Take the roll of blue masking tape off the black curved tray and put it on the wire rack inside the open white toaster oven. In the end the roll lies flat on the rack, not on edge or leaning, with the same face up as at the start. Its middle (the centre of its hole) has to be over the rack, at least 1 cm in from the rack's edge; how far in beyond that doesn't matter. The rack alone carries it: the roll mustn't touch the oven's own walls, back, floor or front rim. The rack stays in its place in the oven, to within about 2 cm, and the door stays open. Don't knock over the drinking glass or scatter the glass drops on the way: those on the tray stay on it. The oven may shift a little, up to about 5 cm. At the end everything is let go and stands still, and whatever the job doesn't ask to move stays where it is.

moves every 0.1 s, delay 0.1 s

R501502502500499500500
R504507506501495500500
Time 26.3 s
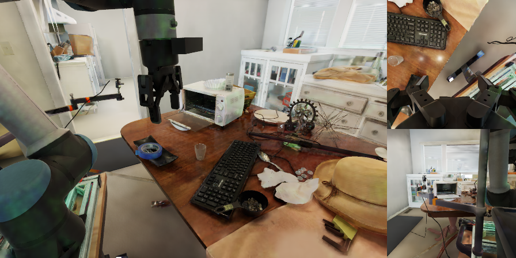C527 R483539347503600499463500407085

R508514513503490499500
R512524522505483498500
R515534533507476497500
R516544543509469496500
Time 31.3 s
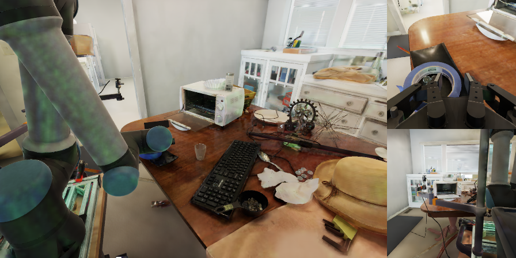C527 R458606422479557579597501526039

R504507504
R504506504
R503505503
R502505503
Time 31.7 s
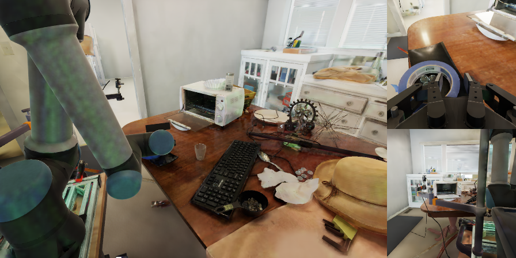C527 R459608423478555580597500526038

R502504503
R501504503
R501504503
R501503503
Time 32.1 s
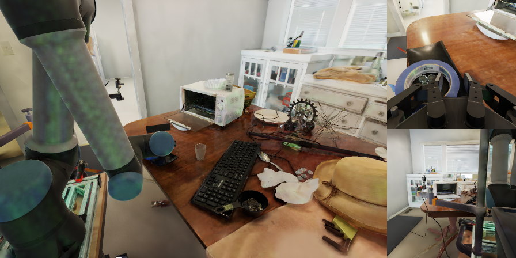C527 R459609424478555580597500526038

R501503503
R501503503
R501503503
R501503502
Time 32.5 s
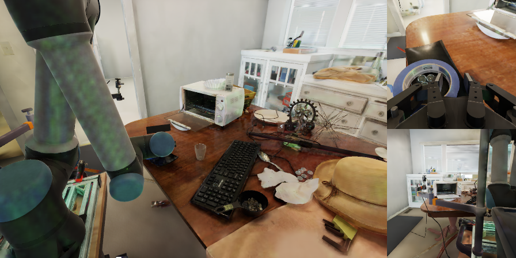C527 R459610425478555580597500526038

R501503502
R500503502
R500503503
R500503503
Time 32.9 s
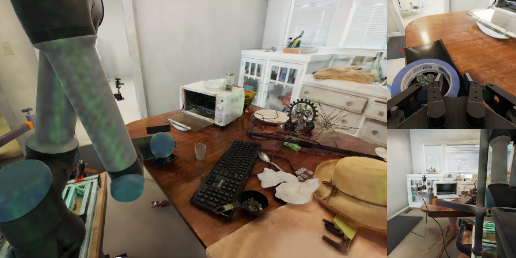C527 R459611425478555580597500526038

R501502502
R501501501
hold
hold
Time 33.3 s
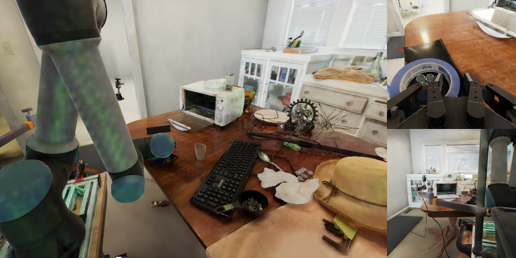C527 R459612425478555580597500526038

hold
R501500501501500500462
R501500501501500500462
R501500501501500500462
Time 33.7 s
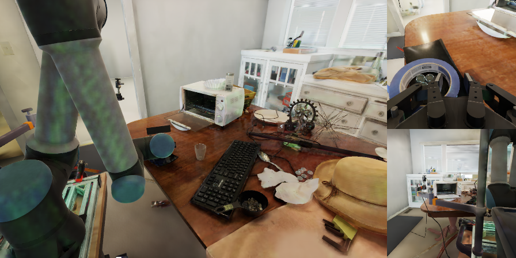C527 R459612426478555581597500526038

hold
R501500500500500500471
R500501499500500500479
R500501499500500500479
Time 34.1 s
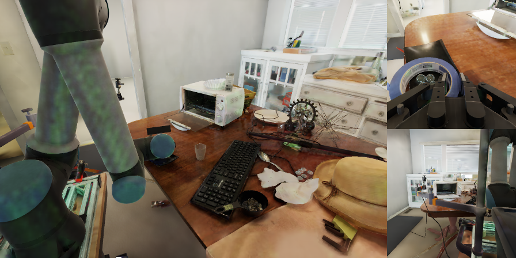C527 R459612426478554581596500526020

R500500499499500500479
R501498500498502500490
R502494502497504500490
R504489504496507500490
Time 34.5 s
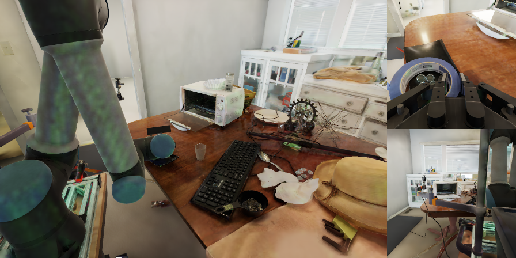C527 R459612426478555581597500526020

R505482507495510499490
R506476509495513499490
R507470510495516498490
R508465511497519498490
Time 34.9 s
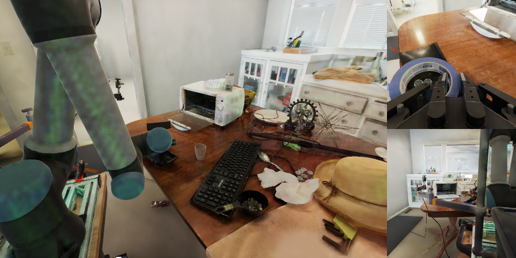C527 R461608427485558580598501518020

R507460512498520498490
R507456512501521499490
R505454511503521499490
R503454510505520500490
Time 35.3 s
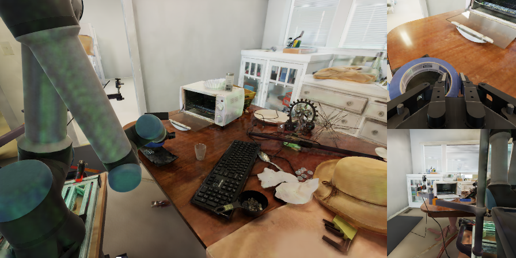C527 R463600430498560580600500502020

R502456509506518500490
R500462507506515500490
R499470506505511500490
R498480504504507500490
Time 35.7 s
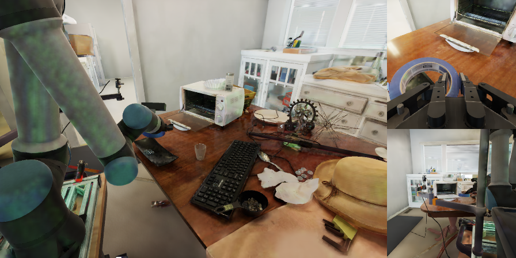C527 R464590432511557582599500487020

R498488502502504500490
R498493501
R498496501
R498498501
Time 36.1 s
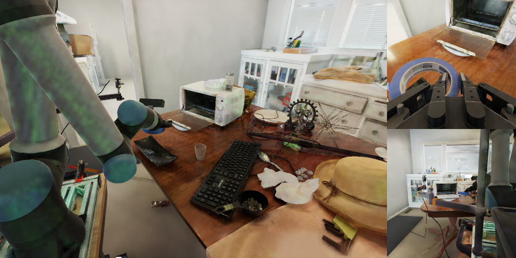C527 R465586432515555582598500482020

R498498501
R498499501
hold
hold
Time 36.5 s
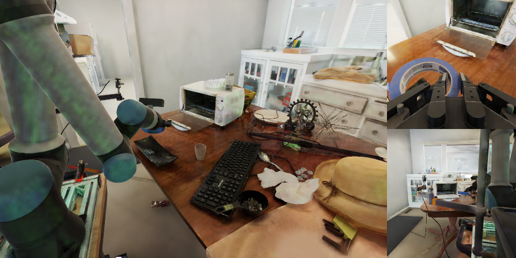C527 R464586433515555582598500482020

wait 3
R505501502500501500490
R518503512498503499490
R536507527495507499490
R555509546493512498490
R570510567492516497490
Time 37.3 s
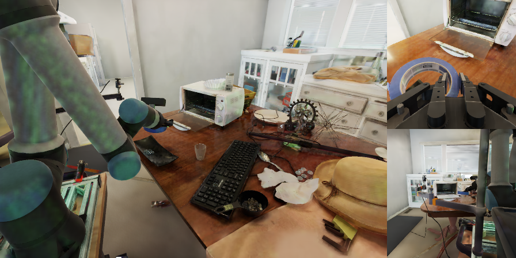C527 R468586435517556581598499479020

R577509587493521496490
R576505604496524495490
R557503585498519496490
R548499592501520495490
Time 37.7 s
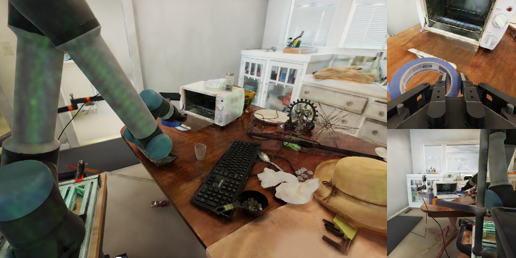C527 R485588453531560573593495465020

R537496594503520495490
R529493596505520495490
R520492590506519495490
R511493571506515496490
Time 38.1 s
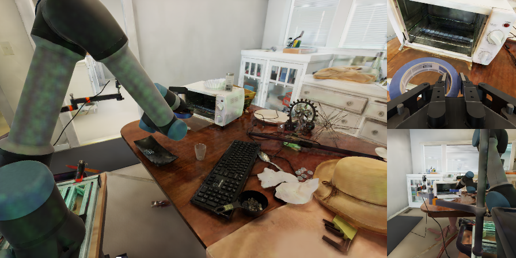C527 R496587475546557568586491450020

R505496548504510498490
R502499528503506499490
R501501515501503500490
R501502507
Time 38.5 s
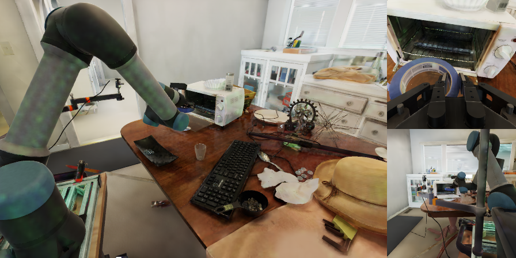C527 R498585489554553565580491441020

R501502504
R501502502
R501502501
R500502500
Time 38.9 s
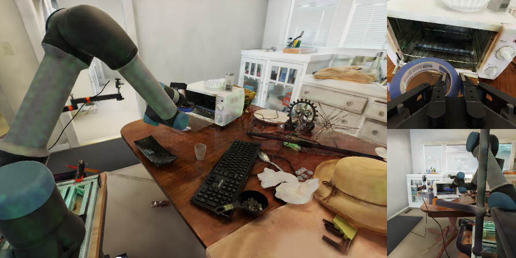C527 R498585490554553565580492440020

hold
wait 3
R504501504
R514504517
R529508534500501500490
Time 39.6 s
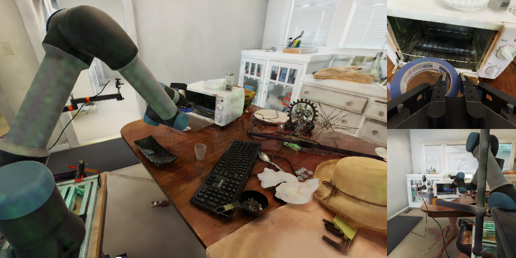C527 R498586491554553565580492440020

R544512553
R556516566500502500490
R562519573
R562521572
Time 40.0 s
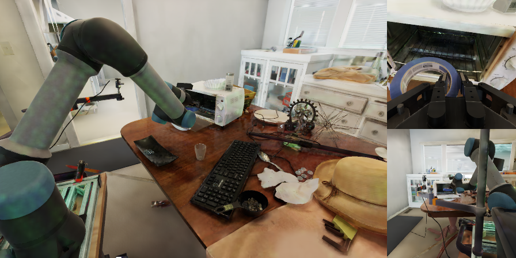C527 R507589502555553564579492440020

R555520563500502499490
R543516548
R530511531
R518507518
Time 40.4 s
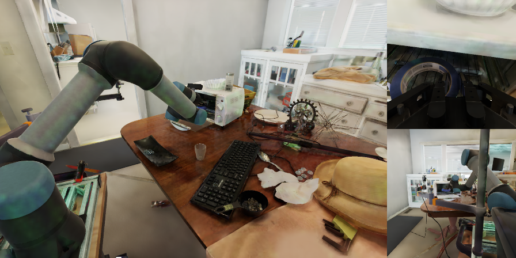C527 R520593517556553564578491439020

R510504509
R506502504
R503500502
R502500500
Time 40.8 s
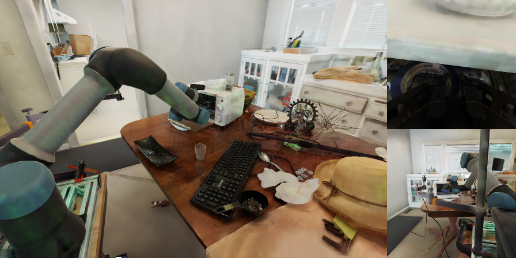C527 R523595521556553563578491438019

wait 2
R501500499
R500501499
R500502500
R500503500
R500504500
R500504501
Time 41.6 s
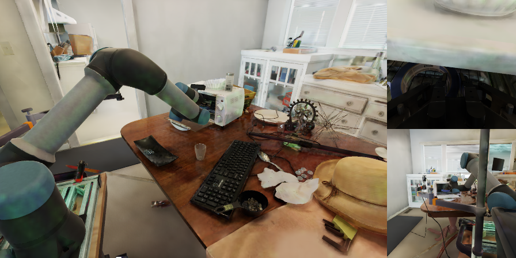C527 R524595521556553563578491438019

R500504501
R501504501
R501503501
hold
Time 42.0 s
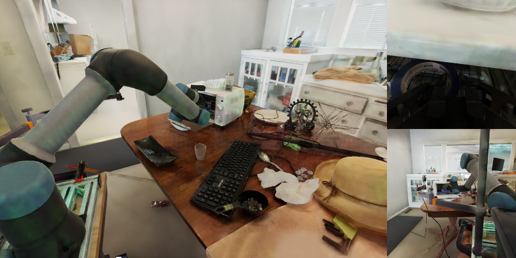C527 R524596521556553563578491438019

hold
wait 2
R499501500500500501520
R499500500500500501520
R499500500500500501520
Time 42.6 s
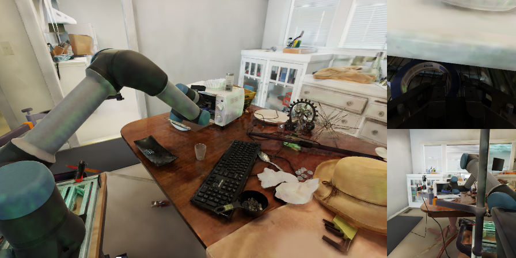C527 R524596521557553563578491438019

R499500500500500500520
R499500500500500500518
hold
hold
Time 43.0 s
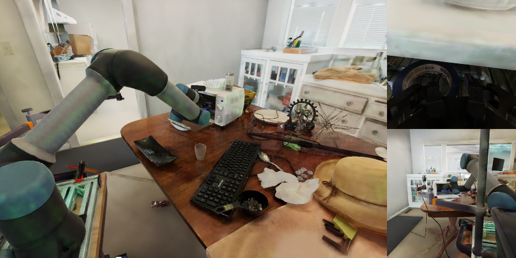C527 R524596521556553563578491438039

hold
R493488492
R477465471
R460443450
R455437444
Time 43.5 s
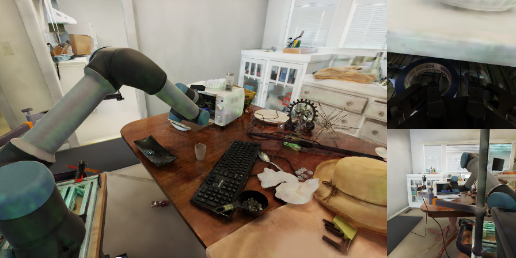C527 R522594518556553563578491438039

R463448454
R474464469
R485478482
R492487492
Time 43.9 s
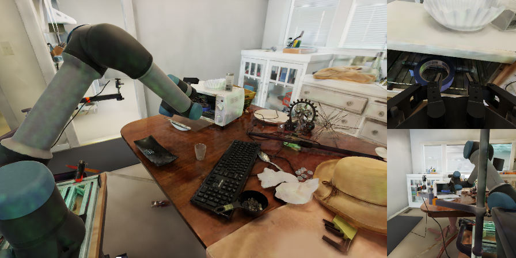C527 R513582507556553563578491438039

R496493497
R499497501
R501500503
R503502504
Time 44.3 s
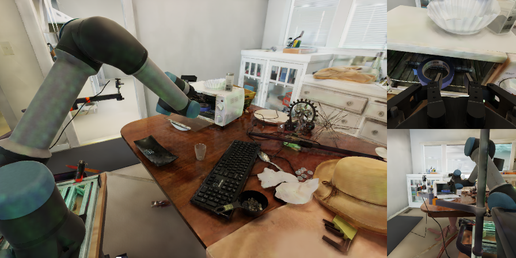C527 R511579505556553563578491438039

R503503504
R503504503
R502505502
R501505501
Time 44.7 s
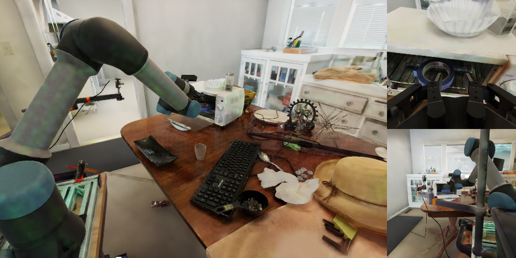C527 R512579506557552564578491438039

R500504500
R500502499
hold
hold
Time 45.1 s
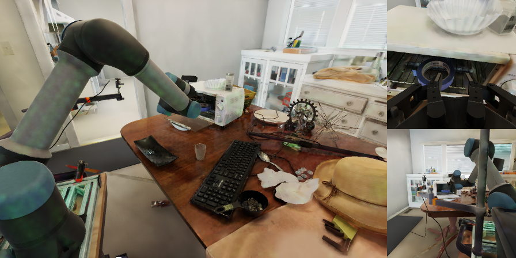C527 R512580506557553563578491438039

hold
hold
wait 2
R500498500
R500498500
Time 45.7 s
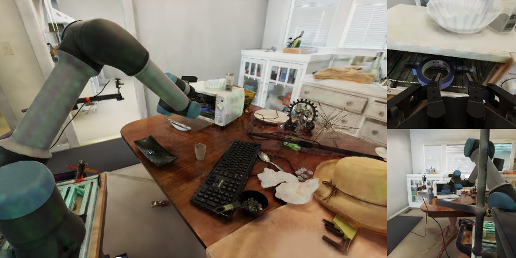C527 R512580506556553563578491438039

R500498500
hold
hold
hold
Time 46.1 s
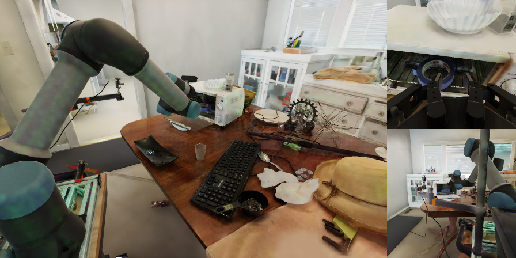C527 R512580506556553563578491438039

hold
hold
hold
hold
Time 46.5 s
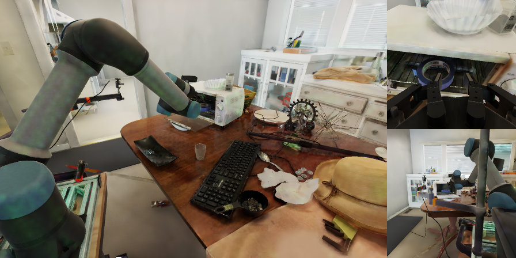C527 R512580506556553563578491438039

done
